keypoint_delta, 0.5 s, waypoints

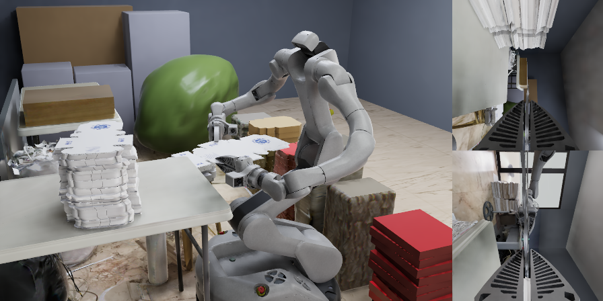R -41 641 1857, 1 0 -100, 0 -100 0, 9. L -27 640 1638, -64 1 77, -1 -100 0, 9. Camera 814, 0 34 94, 100 0 0

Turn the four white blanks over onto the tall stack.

R500500505500493500500506500 L527499469495437496494558496
